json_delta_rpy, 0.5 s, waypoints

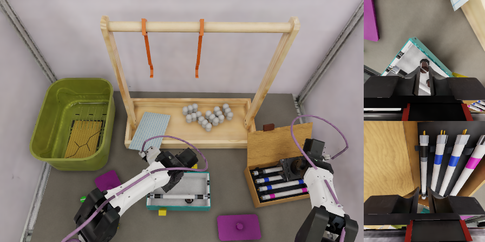R 357 -400 80, 36 -11 -93, -93 -18 -34, 25. L 297 47 83, 28 26 -93, 71 -71 1, 23. Camera 4 -2 1050, 50 0 -86, 1 -100 1

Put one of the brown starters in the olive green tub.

{"right": {"grip": 0.28}, "left": {"position": {"x": -10.3, "y": 13.1, "z": 50.0}, "rotation": {"roll": 2.5, "pitch": 2.8, "yaw": -1.4}, "grip": 0.00}}
